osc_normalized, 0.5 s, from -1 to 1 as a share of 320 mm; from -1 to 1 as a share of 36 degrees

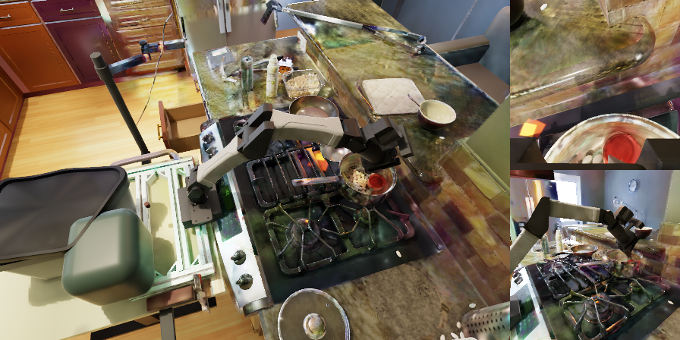R 589 -118 136, 74 -3 -67, -23 -95 -21, 34. Camera 60 -525 865, 16 56 -81, 96 -28 0

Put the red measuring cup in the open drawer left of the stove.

[0.017, -0.003, -0.054, 0.020, 0.001, 0.008, 0.07]
